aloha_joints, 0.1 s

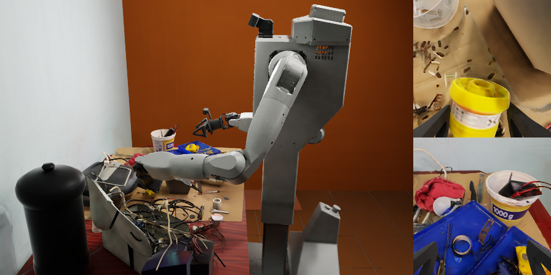R joints 30 -4 -4 126 -3 -26 0, 453 -255 185, 94 -2 -33, -1 -100 3, 89. L joints 25 34 -36 -74 -17 -7 72, 588 186 33, -1 -55 -84, -95 26 -16, 55. Camera 90 1793 901, 14 -93 -34, -99 -15 0
[0.445, 0.593, -0.635, -1.285, -0.298, -0.129, 1.260, 0.61, 0.527, -0.068, -0.064, 2.206, -0.059, -0.452, -0.006, 0.99]

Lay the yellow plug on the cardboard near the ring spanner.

[0.448, 0.598, -0.630, -1.293, -0.293, -0.124, 1.270, 0.42, 0.524, -0.066, -0.060, 2.210, -0.056, -0.458, -0.009, 0.99]
